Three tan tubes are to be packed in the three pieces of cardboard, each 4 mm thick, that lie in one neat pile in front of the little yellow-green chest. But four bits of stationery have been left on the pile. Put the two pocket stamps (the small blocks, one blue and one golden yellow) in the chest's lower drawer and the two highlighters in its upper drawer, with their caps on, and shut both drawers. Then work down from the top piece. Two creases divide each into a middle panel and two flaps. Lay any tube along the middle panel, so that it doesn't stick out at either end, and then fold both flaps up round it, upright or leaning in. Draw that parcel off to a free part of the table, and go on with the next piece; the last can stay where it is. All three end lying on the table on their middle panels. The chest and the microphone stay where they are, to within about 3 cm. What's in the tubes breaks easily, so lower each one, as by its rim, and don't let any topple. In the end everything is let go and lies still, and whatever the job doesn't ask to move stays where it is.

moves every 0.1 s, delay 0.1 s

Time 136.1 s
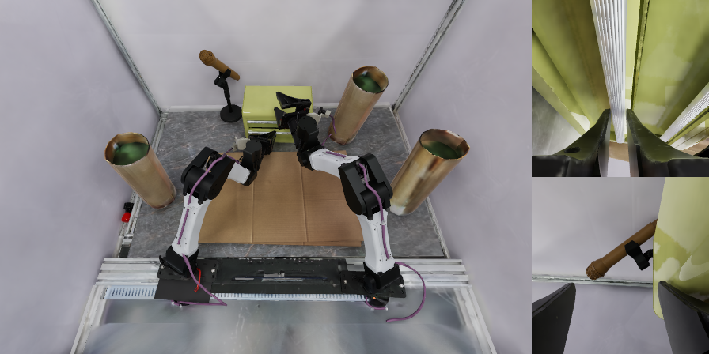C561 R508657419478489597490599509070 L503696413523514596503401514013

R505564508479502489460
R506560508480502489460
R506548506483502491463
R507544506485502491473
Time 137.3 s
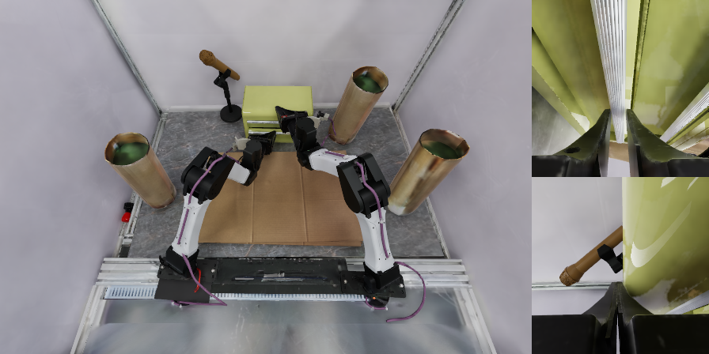C561 R509666420478499597496600500000 L503696413523514596503401514013

R503528500490501495500
R503528500490501495500
R503528500490501495500
R503528500491501495500
R503528500491501495500
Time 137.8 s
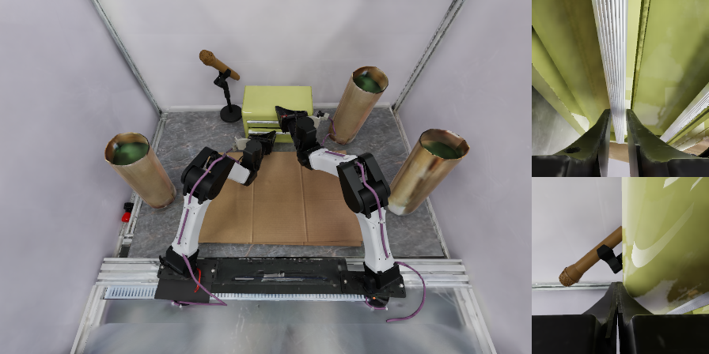C561 R509666421478499597496600500000 L502696413523514596502401514013

R503528500491501495500
R503528499491501496500
R503528500491501496500
R503528499491501496500
R500500500500500500500
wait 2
R500503500
R500501498
R500499495
R499497487499500500514
R499496480499500500508
R499498471499500500516
R496501466498500500508
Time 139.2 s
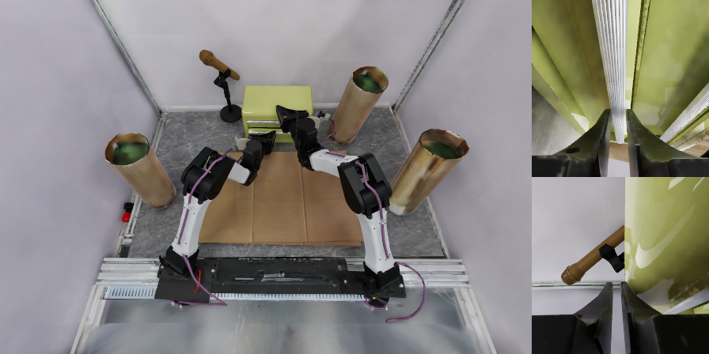C561 R510666418478499598497600500008 L502696413523514596502401514013

R494505469498499499527
R493509475497499499521
R494508485497499499534
R491488491503498503521
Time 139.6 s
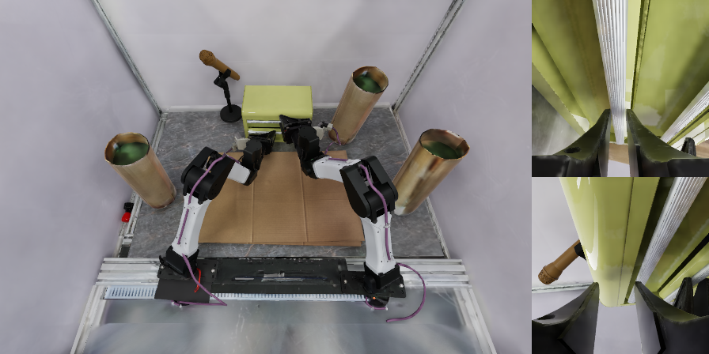C561 R514679412481514597504599487041 L502696413522514597502401514013

R489470495509498505514
R487468495510497506520
R488468496510497506519
R489468497509497506514
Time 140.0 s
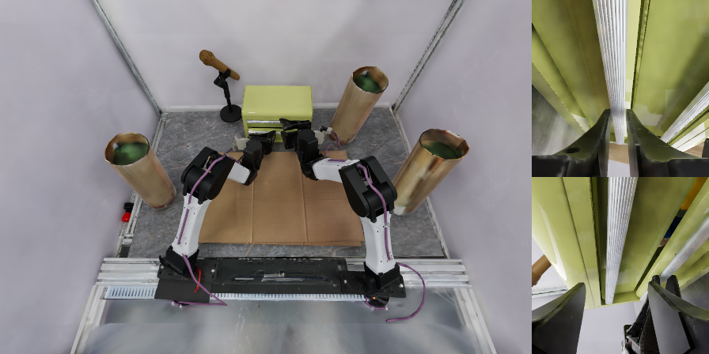C561 R514683411481517597506598484073 L502696413522514597502401514013

R489467497510497506500
R490467498510497507511
R490466499510497507511
R490465499510497507508
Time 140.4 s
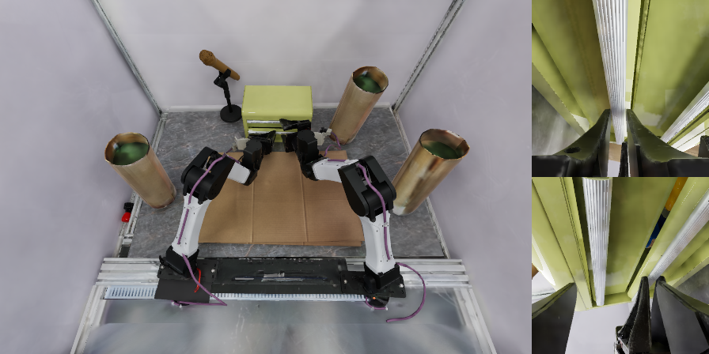C561 R514686411482520596508598481084 L502696413522514597502401514013

R489462499511497507500
R489460499512497508500
R488458499512497508500
R488456499512497508500
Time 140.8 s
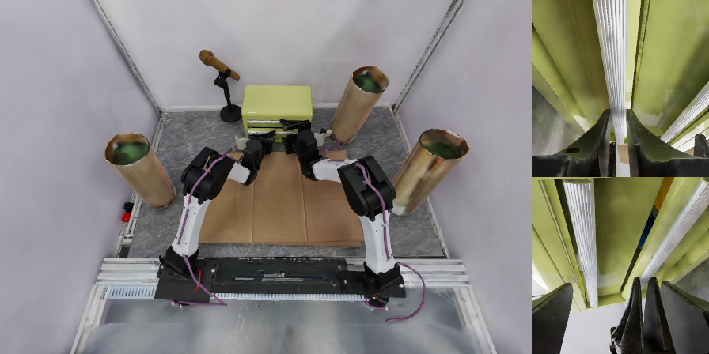C561 R514688411482522596509597479084 L502696413522514597502401514013

R488455499513497508500
R488454499513497508500
R488454499513497508500
R489455499513497508500
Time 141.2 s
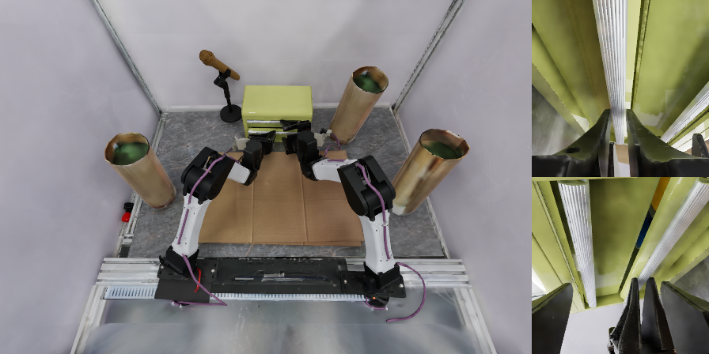C561 R514687411482522596509598480084 L502696413522514597502401514013

R490457500512498508500
R493460500511499507500
R494466499509499506500
R494476499506499504500
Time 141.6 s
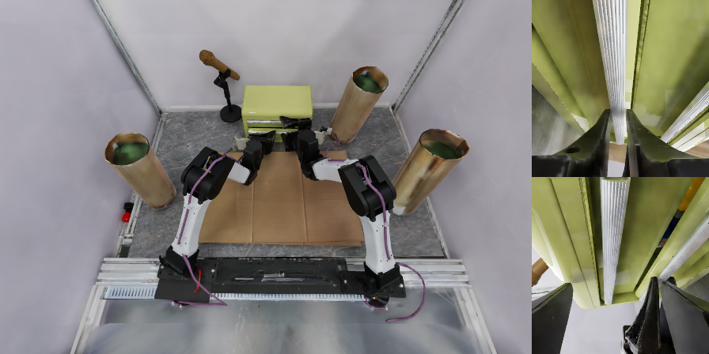C561 R513678412480511597503599489084 L502696413522514597502401514013

R495489499503499502500
R497500500
R499505501
R500506501
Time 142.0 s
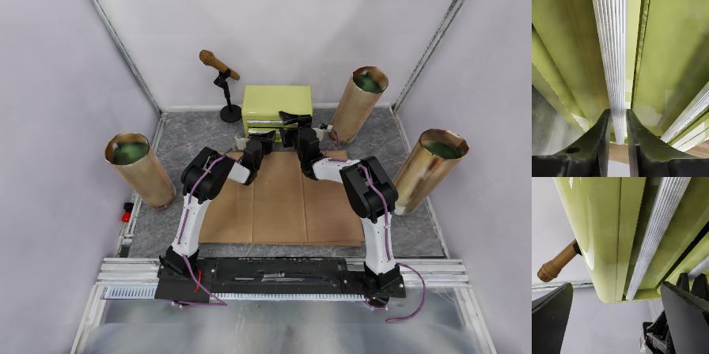C561 R512675412479509597501600492084 L502696413522514597502401514013

R500506501
R501506501
R500506501
R500506501
R500507501
R500508500
R501508500
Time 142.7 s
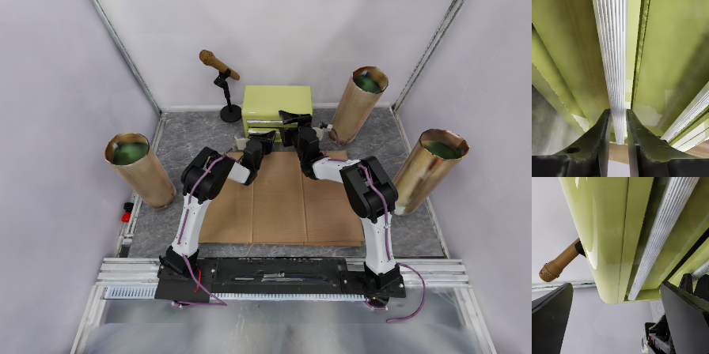C561 R512675412479508597501600492084 L502696413522514597502401514013

R501508500
R501507500
R501506500
R501505500
